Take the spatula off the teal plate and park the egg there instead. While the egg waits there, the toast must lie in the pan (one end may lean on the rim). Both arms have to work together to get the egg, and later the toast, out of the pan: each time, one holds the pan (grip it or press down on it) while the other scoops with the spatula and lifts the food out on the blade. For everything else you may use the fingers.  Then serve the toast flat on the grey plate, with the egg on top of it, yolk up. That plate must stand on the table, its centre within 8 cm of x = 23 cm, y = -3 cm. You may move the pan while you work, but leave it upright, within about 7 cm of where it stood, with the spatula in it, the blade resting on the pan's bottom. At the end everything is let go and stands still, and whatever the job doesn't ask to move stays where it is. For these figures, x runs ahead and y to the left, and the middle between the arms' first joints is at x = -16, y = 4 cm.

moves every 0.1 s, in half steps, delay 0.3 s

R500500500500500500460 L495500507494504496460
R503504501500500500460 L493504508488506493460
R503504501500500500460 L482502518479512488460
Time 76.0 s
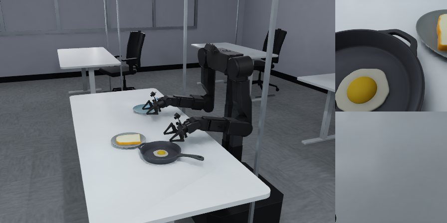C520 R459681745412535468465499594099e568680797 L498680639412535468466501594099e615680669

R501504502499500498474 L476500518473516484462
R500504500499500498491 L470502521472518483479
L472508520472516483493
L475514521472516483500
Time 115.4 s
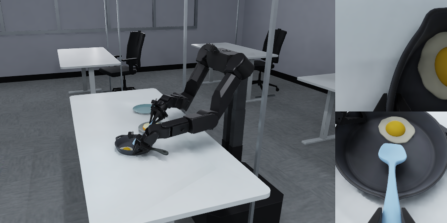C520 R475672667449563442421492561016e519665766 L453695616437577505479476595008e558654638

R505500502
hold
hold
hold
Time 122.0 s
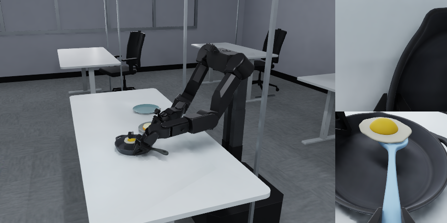C520 R472682663429541442433487573016e519665764 L453695616437577505479476595008e558654638

R514472487493496503490
R512474488493498503490
R510476489495498503490
R508480489e496496495
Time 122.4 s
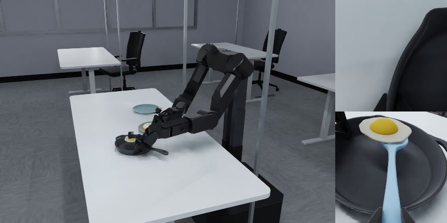C520 R473682663429540442433487573016e520666765 L453695616437577505479476595008e558654638

R505486493
R505492493
R500494496
hold
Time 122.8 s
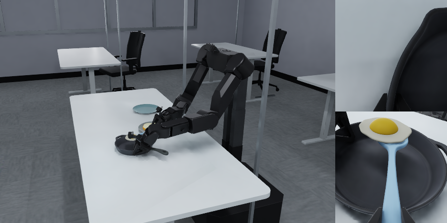C520 R474680662429539441433487573016e520666765 L453695616437577505479476595008e558654638

R499496498
R499496498
R499496498
hold
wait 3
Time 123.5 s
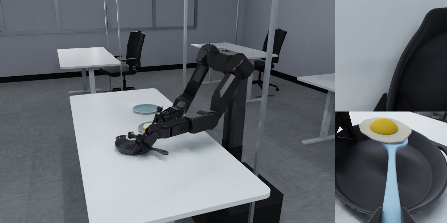C520 R474679662429538441433487573016e519666765 L453695616437577505479476595008e558654638

R503500510
R503500521500502500490
R508500549500508500490
R508508576502512499490
R515514586502512499490
R516510583502510499490
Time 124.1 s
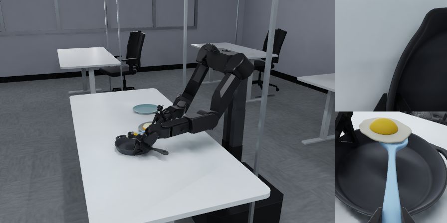C520 R474677665428537442434488574016e520666767 L453695616437577505479476595008e558654638

R512500557501506502490
R508498558499508503490e528516544
R510502568500510500490e535518550
R511510561501510497490
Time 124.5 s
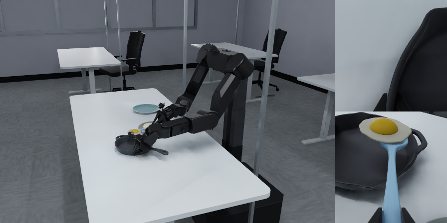C520 R477678679424539447439488579016e523669777 L453695616437577505479476595008e558654638

R505508566503510501490
R505500571501512502490
R502496559501508502490
R506508564504508498490
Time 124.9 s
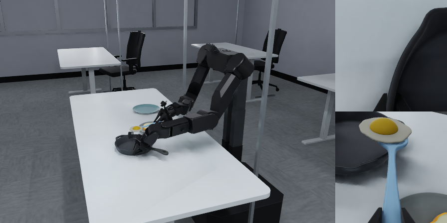C520 R479679689422539452444489582016e528671785 L453695616437577505479476595008e558654638

R508502572502512499490
R505500562501510502490e534508544
R506506564503508501490e537506544
R506502573500512500490
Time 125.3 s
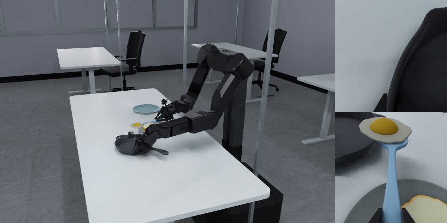C520 R480677700419538457449489585016e531672792 L453695616437577505479476595008e558654638

R506500559501510502490
R503502563503510501490
R505502566502510499490
R504500560503508501490
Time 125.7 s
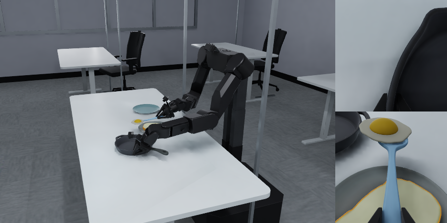C520 R481678711416539462454489588016e536672800 L453695616437577505479476595008e558654638

R503506558504508500490
R504500549503508501490e530498530
R505500548503508501490e531498532
R504504540503508501490
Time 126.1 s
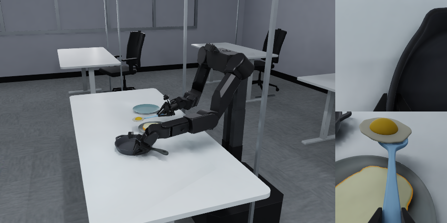C520 R482678720415540466459489590016e539671807 L453695616437577505479476595008e558654638

R500502533
R499500531
R502504532502504499490
R502506528
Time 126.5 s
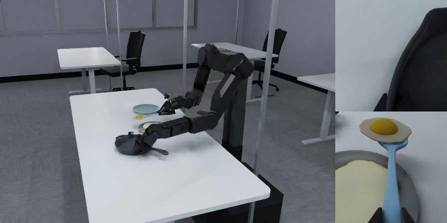C520 R483677726413539469462489592016e543671811 L453695616437577505479476595008e558654638

R502506523502504499490
R501506526
R501506526504504500490
R501504520
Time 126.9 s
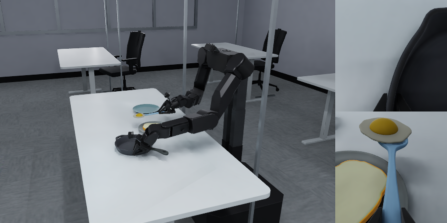C520 R483677730413539470463489592016e544670813 L453695616437577505479476595008e558654638

R500504513
R499502512
R499502512
R499502512
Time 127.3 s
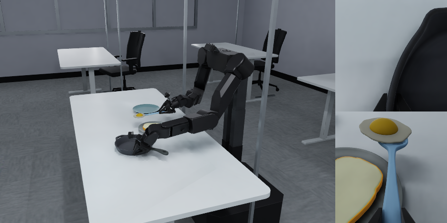C520 R484678731413540471464489593016e544670815 L453695616437577505479476595008e558654638

R499502512
R500502509
R500502504
hold
hold
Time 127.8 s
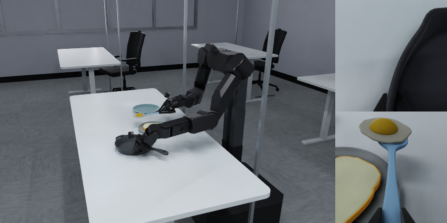C520 R483678732413540472465488593016e544670815 L453695616437577505479476595008e558654638

hold
R499500503497502499490e505502502
R494500512e517504503
R491502522496506497490e531506505
R488504535493510495490e546510504
R483506544490512494490e560512505
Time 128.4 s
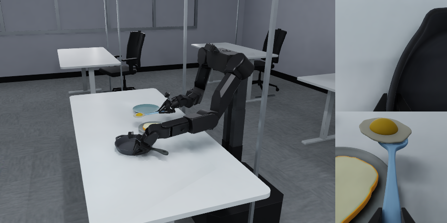C520 R483677734412539473466487593016e547670816 L453695616437577505479476595008e558654638

R484504559490516494490e574512502
R483506577493518495490e584508504
R489508592491520495490e594504506
R494510607493522495490e598500506
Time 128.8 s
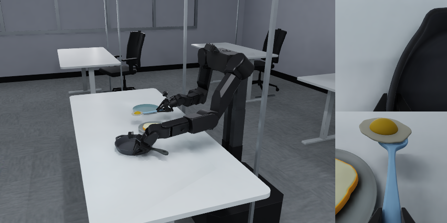C520 R479678743411540478472490596016e557671819 L453695616437577505479476595008e558654638

R501508617496522495490e602494504
R508506623497522499490e603490502
R517504627500522500490e599484499
R527504625501520497490e595480499
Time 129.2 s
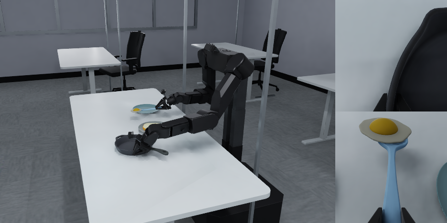C520 R477680764410542488484492598016e575670821 L453695616437577505479476595008e558654638

R529498617502518499490e587478496
R531494603503516501490e574478493
R532494585503514501490e563482492
R527496560500510500490e548486493
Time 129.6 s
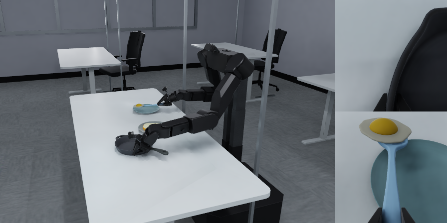C520 R481680789409542501496489599016e592667822 L453695616437577505479476595008e558654638

R516498534498506501490e528492493
R508498512e513498494
R504502498
R504502494
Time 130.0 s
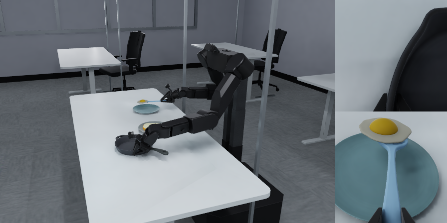C520 R486679802409541508503486599016e602663821 L453695616437577505479476595008e558654638

R504502494
R504504494
R502504495
R502502495
R501502497
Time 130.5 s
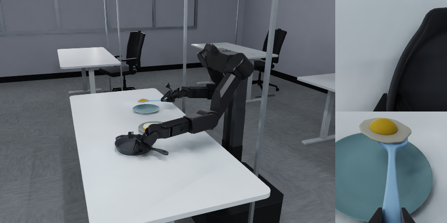C520 R486679803409541508503486599016e603663821 L453695616437577505479476595008e558654638

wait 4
R500500500499500494490 L500500500500500500514
R500500500499500489490 L500500500500500500512
R498490501500500487490 L500496500500500500521
R496488502500500482490 L501492497500500500511
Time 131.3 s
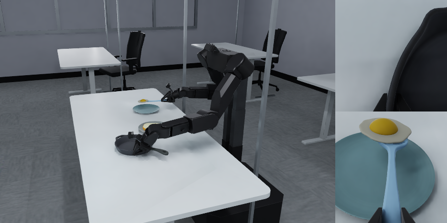C520 R487680802410544508503488599016e603663821 L453695616437577505479476595009e558654638

R486480502501498484490 L500482496501500502517
R481476502502498486490 L499472494501498502512
R484478503502500486490 L496444491499498503507
R484480503501500484490 L493418490496500506500
